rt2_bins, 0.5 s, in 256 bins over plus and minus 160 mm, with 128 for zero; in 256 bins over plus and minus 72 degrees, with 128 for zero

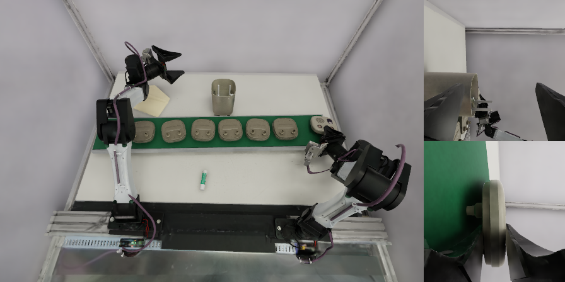R 378 -423 92, 90 37 -23, 26 -4 96, 24. L 616 197 211, 69 -73 -2, 3 0 100, 88. Camera -124 11 844, 50 3 -87, 5 -100 -1

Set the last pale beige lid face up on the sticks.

0 142 166 176 128 126 130 222 128 128 128 128 128 128 0
